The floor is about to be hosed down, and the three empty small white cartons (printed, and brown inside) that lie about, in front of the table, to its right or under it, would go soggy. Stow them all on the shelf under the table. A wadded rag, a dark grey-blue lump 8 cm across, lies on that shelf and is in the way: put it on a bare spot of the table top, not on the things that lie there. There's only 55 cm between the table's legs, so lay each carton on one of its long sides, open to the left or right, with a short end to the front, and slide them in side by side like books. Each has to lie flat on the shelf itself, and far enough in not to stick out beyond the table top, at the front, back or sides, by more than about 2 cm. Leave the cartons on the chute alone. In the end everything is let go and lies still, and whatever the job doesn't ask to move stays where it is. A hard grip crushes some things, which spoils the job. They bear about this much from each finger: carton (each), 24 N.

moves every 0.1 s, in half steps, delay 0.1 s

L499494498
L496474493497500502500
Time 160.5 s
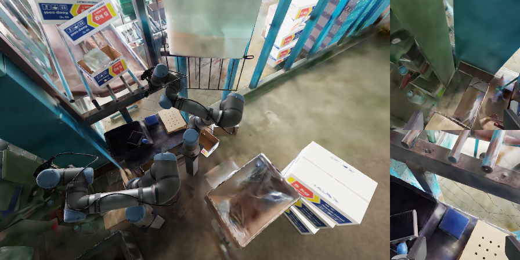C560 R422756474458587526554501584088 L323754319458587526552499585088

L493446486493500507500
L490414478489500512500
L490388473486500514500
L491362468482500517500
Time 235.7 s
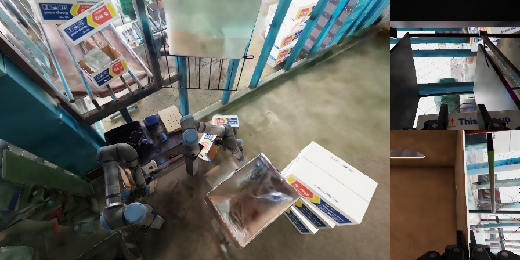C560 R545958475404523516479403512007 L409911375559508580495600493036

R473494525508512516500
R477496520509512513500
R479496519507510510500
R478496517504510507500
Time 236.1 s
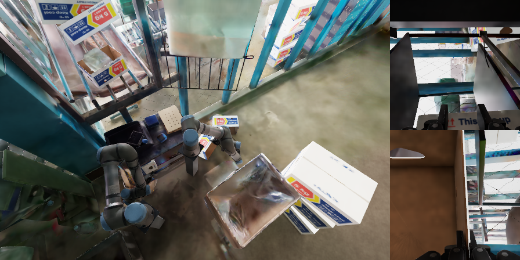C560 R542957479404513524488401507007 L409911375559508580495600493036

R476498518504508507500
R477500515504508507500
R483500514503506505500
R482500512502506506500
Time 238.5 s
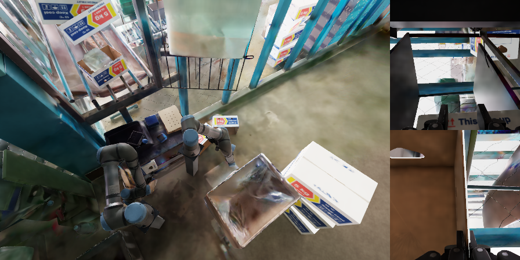C560 R532955488408498539502400498007 L409911375559508580495600493036

R497500502
hold
hold
hold
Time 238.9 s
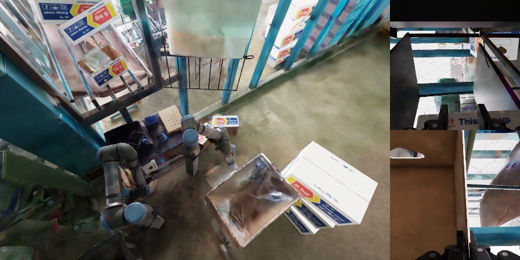C560 R532955488408496539503400497007 L409911375559508580495600493036

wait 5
R511468495500486500500
R538398485498452501500
R565326479496422501500
R565330483496426501500
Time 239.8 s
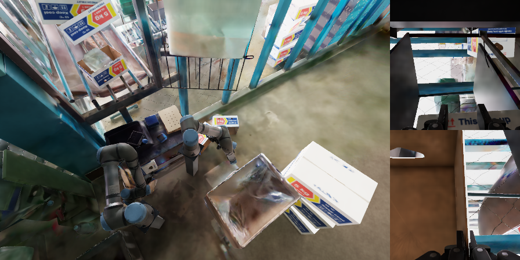C560 R535945486403495523505400498007 L409911375559508580495600493036

R536404493497460499500
R511474498498490501500
hold
hold
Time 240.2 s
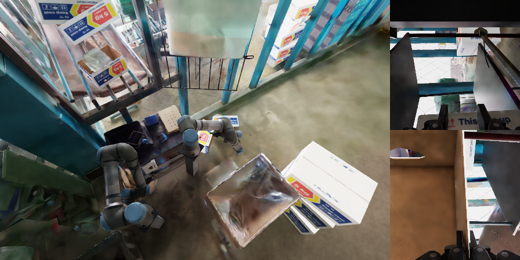C560 R541928485400495499505400501007 L409911375559508580495600493036

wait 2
R495492503500494500500
R479470516500478500500
R456438534500456500500
R432410550499438498500
R411390557499426498500
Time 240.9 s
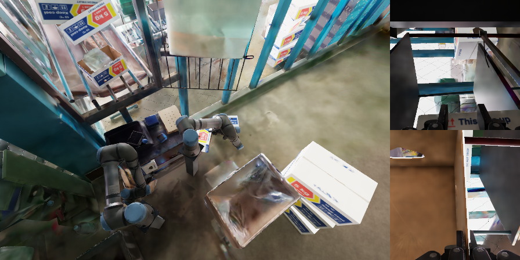C560 R536922489402494483505400502007 L409911375559508580495600493036

R398380556497418499500
R393378549497418499500
R398388539499426498500
R413408529499442498500
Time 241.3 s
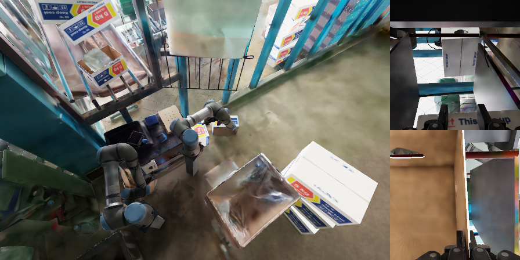C560 R520904497418494443503400506007 L409911375559508580495600493036

R443440516500462500500
R474472508500482500500
R494490502
hold
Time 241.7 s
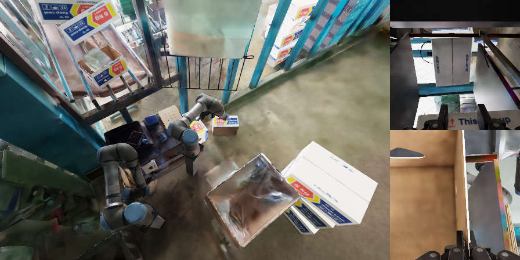C560 R508892501437494423501400506007 L409911375559508580495600493036

hold
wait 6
R473504484
R421506454
R400504439
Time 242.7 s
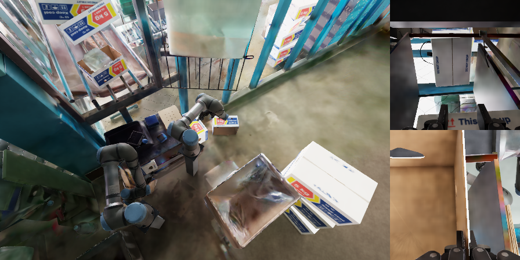C560 R506892499437495422501400506007 L409911375559508580495600493036

R434500458
R480500487
hold
hold
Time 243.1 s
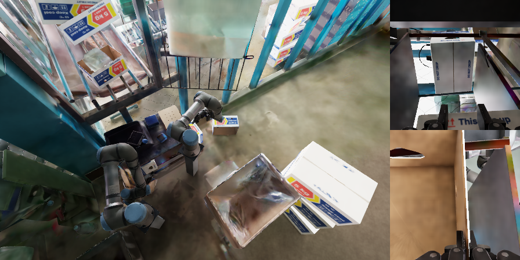C560 R495892492437495422501400506007 L409911375559508580495600493036

hold
R477504491
R425510463
R362516426
R329512398
R339504391503500501500
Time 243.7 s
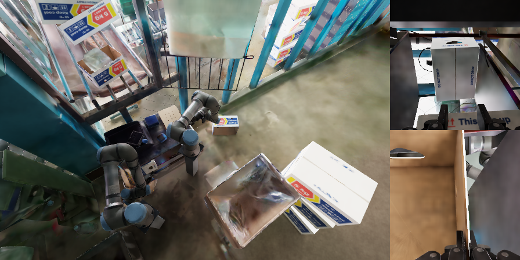C560 R484893487437495422501400506007 L409911375559508580495600493036

R386498415
R446496459
R486500490
hold
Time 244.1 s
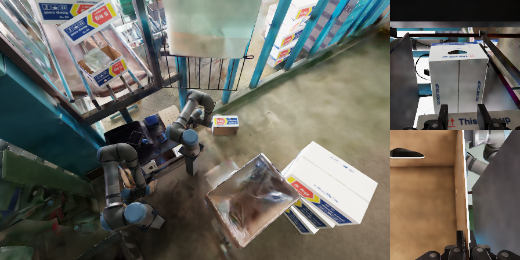C560 R461894471437495422501400505007 L409911375559508580495600493036

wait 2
R473502489
R411506460
R338508418502500503500
R302508382
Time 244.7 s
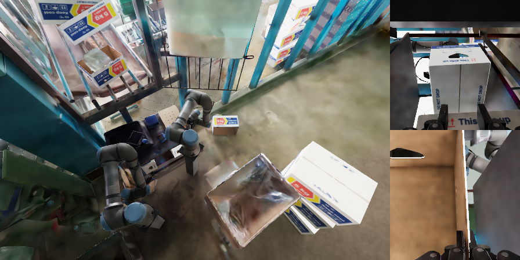C560 R452894467437496422501400504007 L409911375559508580495600493036

R320504370505500504500
R379500398
R446498447
R486500486
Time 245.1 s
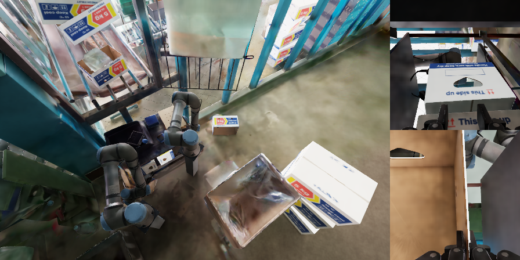C560 R424895448437497422503400502007 L409911375559508580495600493036

hold
hold
hold
R499500498500500500529
R500500500500500500529
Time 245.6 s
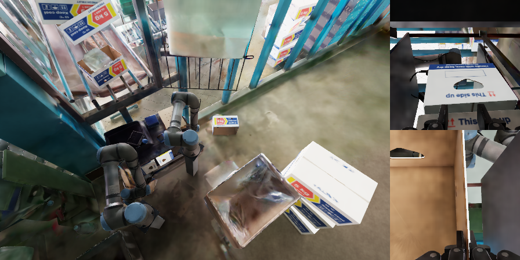C560 R423895447437497422503400502007 L409911375559508580495600493036

R500500500500500500529
R500500500500500500516
hold
hold
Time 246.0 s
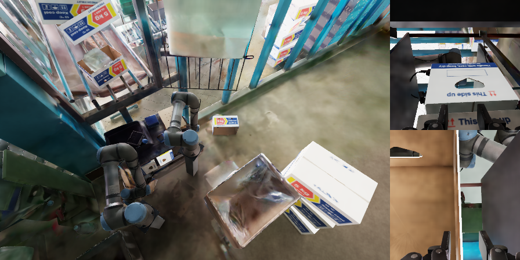C560 R423895447437496422503400502036 L409911375559508580495600493036

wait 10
R523516528500502500500
R572544577500506500500
R597554596500508500500
R567534561
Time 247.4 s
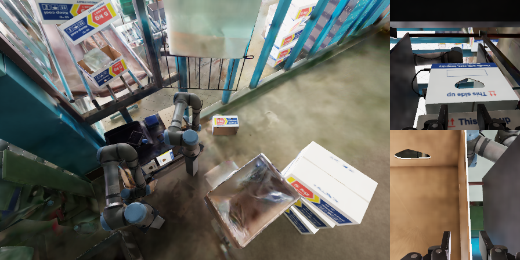C560 R427898452436497423503400502036 L409911375559508580495600493036

R521510517
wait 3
R503498505498502501500
R515494519495506503500
R529490541490514507500
